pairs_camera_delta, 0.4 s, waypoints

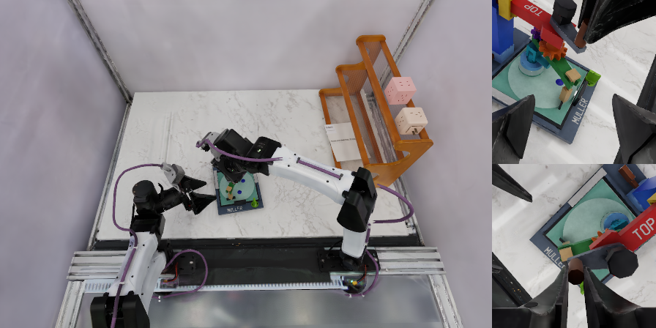R -56 36 872, -47 13 87, 55 -72 41, 14. L -128 83 879, 85 -41 33, 51 53 -68, 75. Camera 953, -1 -50 -87

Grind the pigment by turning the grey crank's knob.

R: position x=-22 y=-33 z=+20 rotation rx=-0.1 ry=+1.2 rz=+1.8 grip=-14 | L: position x=+0 y=+0 z=+0 grip=+1
